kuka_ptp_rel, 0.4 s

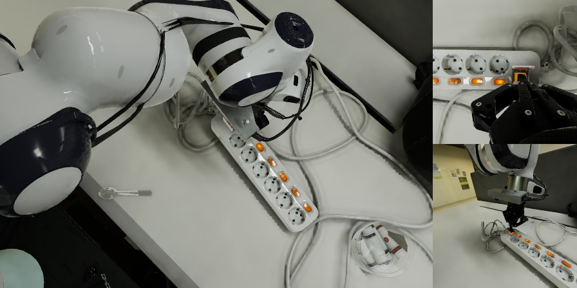R joints -1 41 -9 -104 12 130 -9, 574 -89 60, -23 9 -97, 17 98 5, 0. Camera 311 -277 1039, 19 18 -97, 69 -73 0

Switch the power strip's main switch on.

PTP_REL {A1 -0.20, A2 1.33, A3 0.23, A4 0.95, A5 0.11, A6 0.41, A7 -0.02}
GRIP(0.0)
